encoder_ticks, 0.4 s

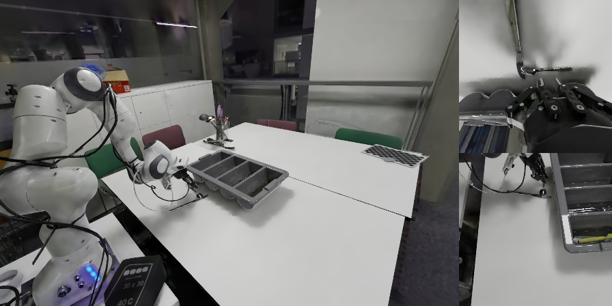R joints 56 33 -36 -145 2 197 39, 535 110 46, 49 -12 -86, 21 98 -2, 28. Camera 51 -684 650, 63 65 -42, 69 -72 -7
2681,2426,1634,396,2070,4290,2491,28

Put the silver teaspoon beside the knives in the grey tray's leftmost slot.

2638,2449,1666,420,2063,4302,2485,35
